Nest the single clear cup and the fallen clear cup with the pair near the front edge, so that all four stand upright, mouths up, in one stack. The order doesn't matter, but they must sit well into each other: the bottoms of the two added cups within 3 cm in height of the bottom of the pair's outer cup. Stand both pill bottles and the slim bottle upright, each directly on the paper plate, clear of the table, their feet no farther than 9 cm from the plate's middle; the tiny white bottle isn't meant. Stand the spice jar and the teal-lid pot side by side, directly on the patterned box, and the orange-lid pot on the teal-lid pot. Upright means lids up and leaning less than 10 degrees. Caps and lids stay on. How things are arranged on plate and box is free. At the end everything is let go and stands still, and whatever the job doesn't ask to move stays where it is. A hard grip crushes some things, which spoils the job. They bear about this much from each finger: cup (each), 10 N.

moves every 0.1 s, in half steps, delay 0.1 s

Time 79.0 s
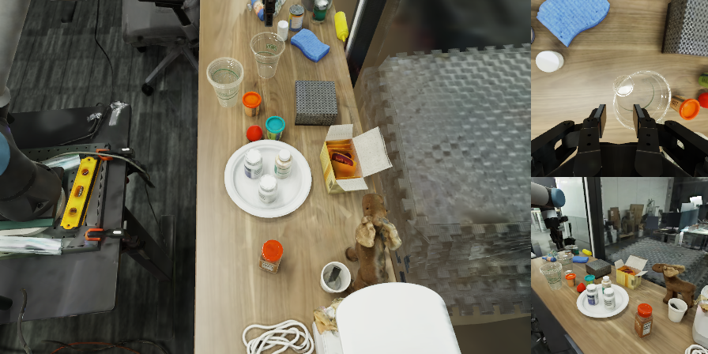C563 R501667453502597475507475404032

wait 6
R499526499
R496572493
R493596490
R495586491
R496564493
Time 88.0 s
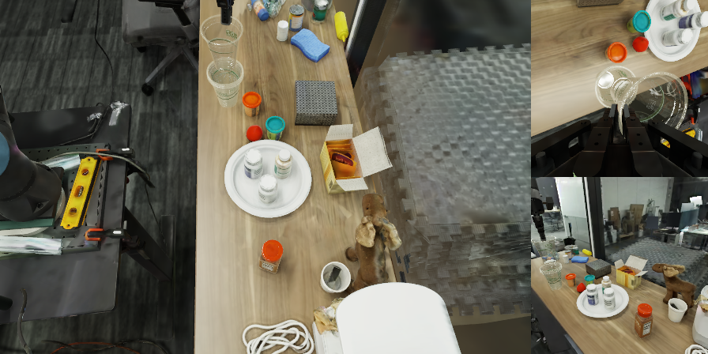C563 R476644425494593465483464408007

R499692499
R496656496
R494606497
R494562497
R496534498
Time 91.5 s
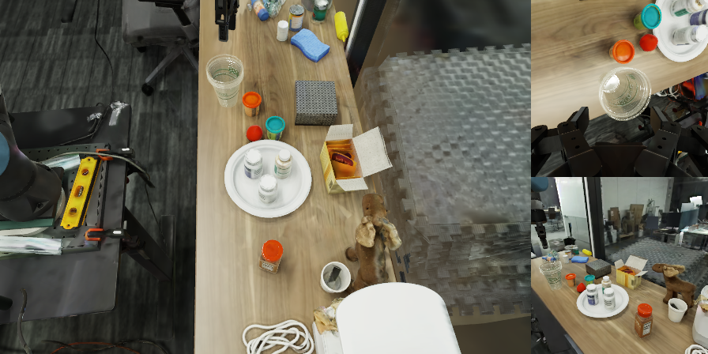C563 R476654424494593465483464408069

R501492501
R500496500
hold
hold
hold
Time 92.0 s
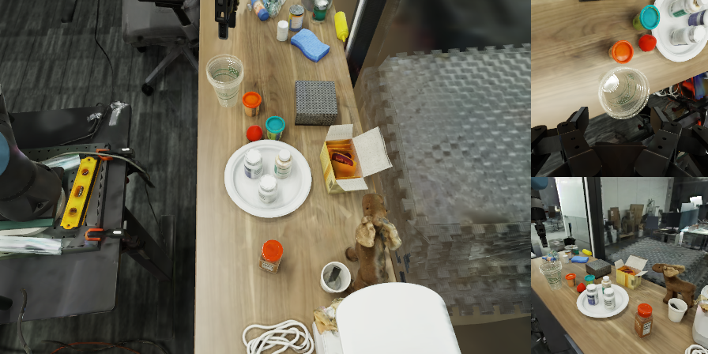C563 R476652424494593465483464408070

hold
R512512492503502500500
R539536468511502503500
R577572430523504503500
R616608387535504502500
R642638345544502500500
R616616367537502498500
R618620346538500494500
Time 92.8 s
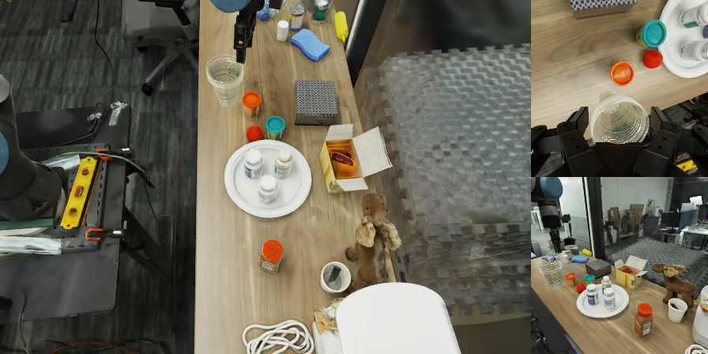C563 R488663413493597478482477405070

R609616339537500490500
R599610337534498487500
R578592359529498487500
R551566399519498491500
R528542437511498495500
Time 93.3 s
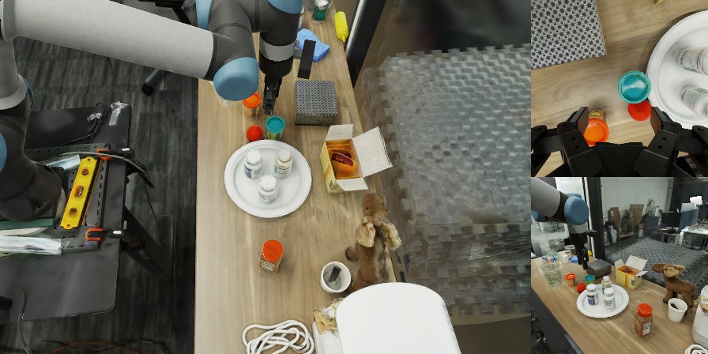C563 R504678390498600496481496402070

R512526466506500497500
R503518483
R500514492
R499512496
R499510499
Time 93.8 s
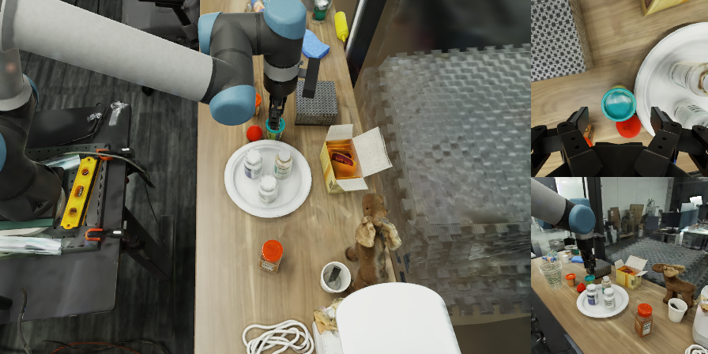C563 R507681384501600500481500402070

R499506499
hold
hold
hold
hold
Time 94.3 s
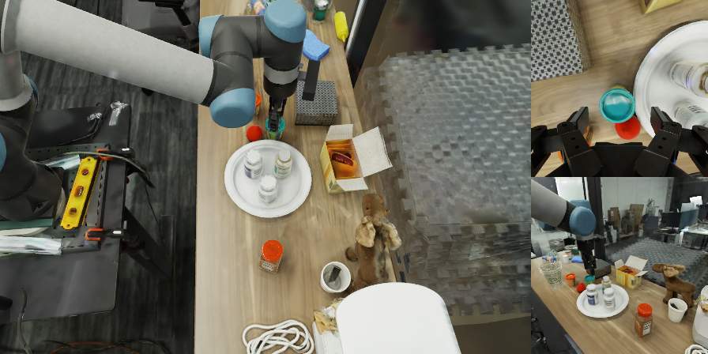C563 R507682384500600500481500402070

hold
R500520503
R497558506
R496578507
R496570507
R497550506
R498530504
R498514504
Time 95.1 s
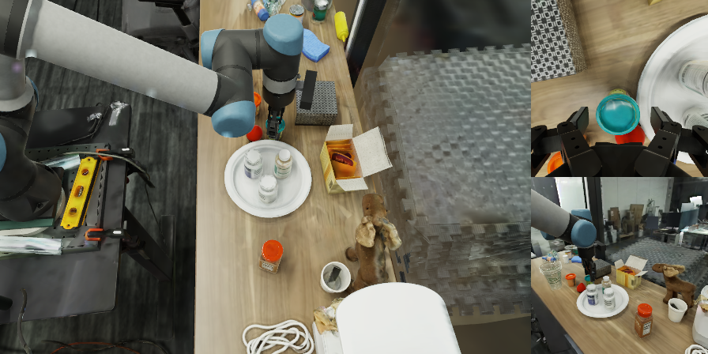C563 R506691385500600500481500402070

R500508503
R500504503
hold
hold
hold
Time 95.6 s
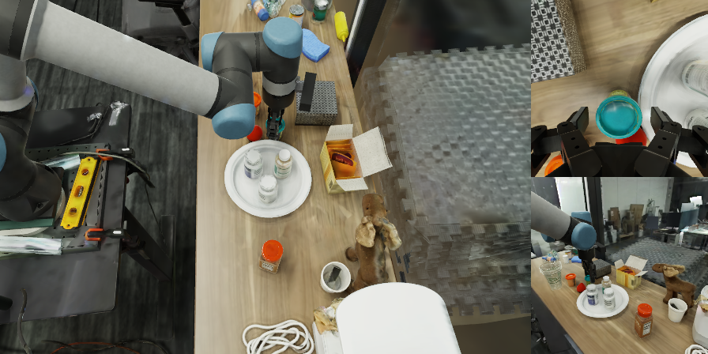C563 R506692385500600500481500402070

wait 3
R500498500500500500460
R500498500500500500460
R500498500500500500460
hold
R500498500500500500460
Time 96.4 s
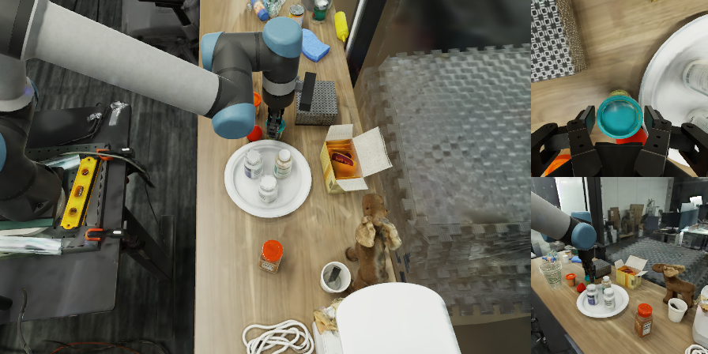C563 R506692385500600500481500402056

R500498500500500500460
R500498500500500500460
R500498500500500500460
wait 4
R500462500
R500426500
R500392500
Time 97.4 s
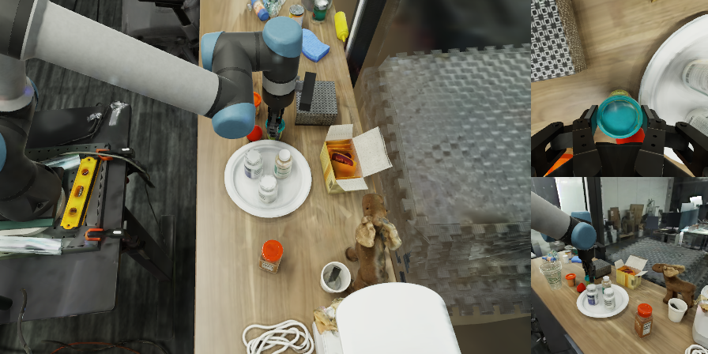C563 R506692385500600500481500402047

R501368499
R503390500
R503420500
R503450500
R503472500
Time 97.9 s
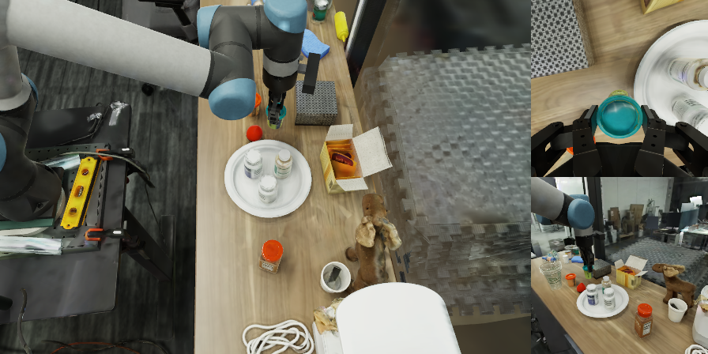C563 R506677385499600500481500402047

R503482500
R503488500
R503494500
hold
hold
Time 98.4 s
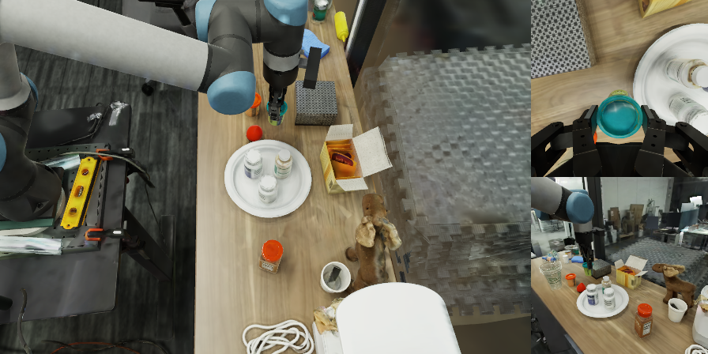C563 R506674385500600500481500402047

hold
R500504500
R500504500
R499504499
R497504500
R497504500
R497504500
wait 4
R508500503
R528496515
R557490531
R588484552
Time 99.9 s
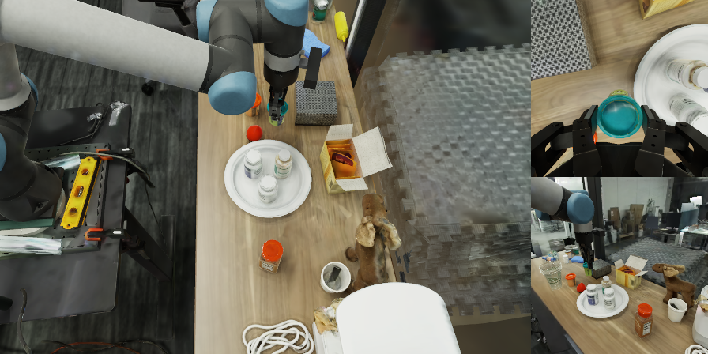C563 R507674385500600500481500402047

R616480572
R634478591
R640480604
R639484614
R629490615
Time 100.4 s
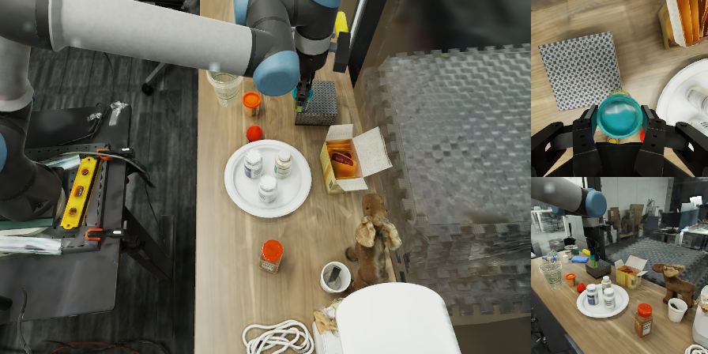C563 R524672396500600500481500402047

R611494610
R588498596
R563500572
R540500548
R522500529
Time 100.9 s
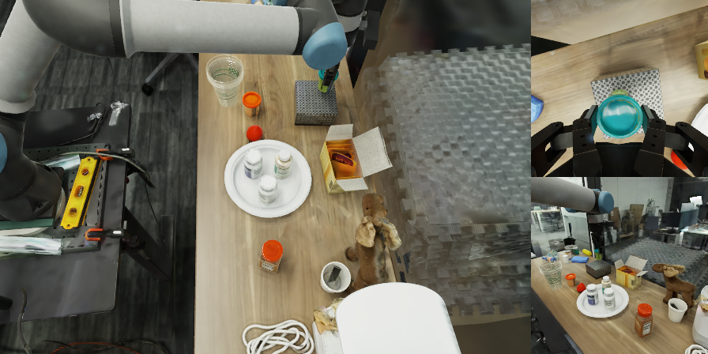C563 R540671411500600500481500402047

R512500516
R505498509
R503498506
R501498504
hold
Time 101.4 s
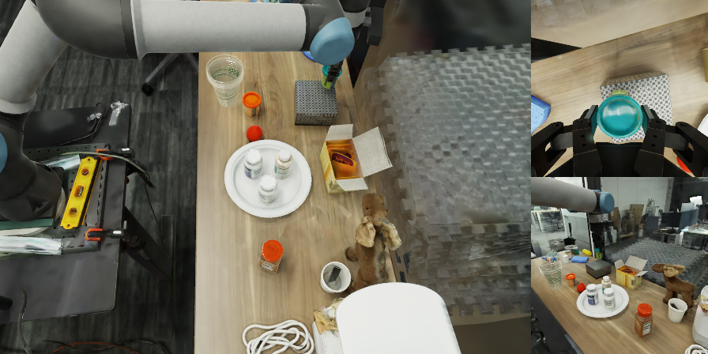C563 R542671414500600500481500402047

hold
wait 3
R499512499
R497532497
R497542497
R497538497
